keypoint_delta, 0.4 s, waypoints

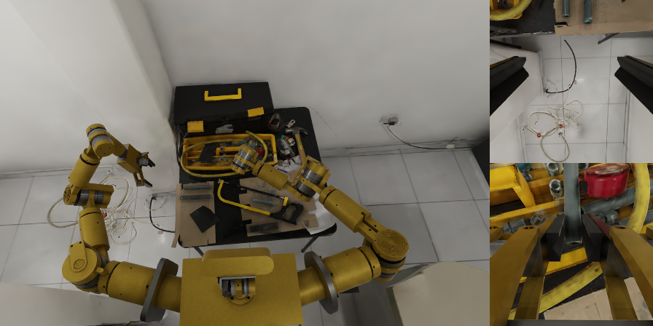R 11 1309 698, 14 83 54, 98 -2 -22, 18. L -439 1164 538, 21 98 1, 3 0 -100, 90. Camera 1358, -1 89 46, 100 1 0

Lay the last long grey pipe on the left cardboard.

R492408463485498497459500512 L502502500500499495501500504
